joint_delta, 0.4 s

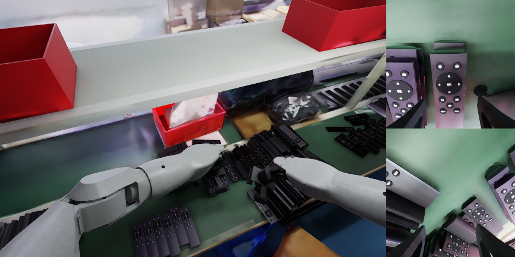R joints -50 -50 85 86 45 21 43, 561 -212 117, 18 21 -96, 32 91 25, 55. L joints 54 15 -88 -60 -37 -19 66, 594 -24 90, 0 1 -100, -33 94 1, 54. Torso joints -68. Base. Camera 159 62 906, 69 0 -73, 0 -100 0

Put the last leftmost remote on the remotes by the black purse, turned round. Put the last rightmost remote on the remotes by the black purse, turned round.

R501499500502501500500501 L504504503490503502506501
